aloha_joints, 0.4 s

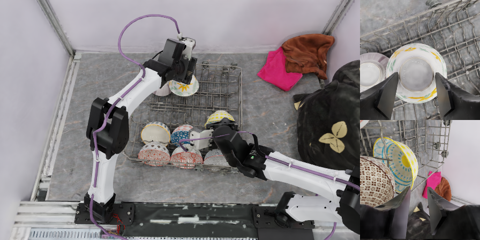R joints 55 71 39 -4 32 -57, 281 -102 168, 82 27 -50, 53 -5 85, 28. L joints -28 123 107 -26 0 -3, 509 39 150, 65 -35 -67, -44 -90 4, 56. Camera -143 26 978, 48 2 -88, 2 -100 -2
[-0.487, 2.152, 1.866, -0.456, 0.000, -0.045, 0.66, 0.954, 1.234, 0.686, -0.077, 0.561, -0.993, 0.33]

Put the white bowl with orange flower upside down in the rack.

[-0.492, 2.171, 1.821, -0.337, -0.028, -0.030, 0.19, 0.940, 1.251, 0.694, -0.091, 0.544, -0.966, 0.32]
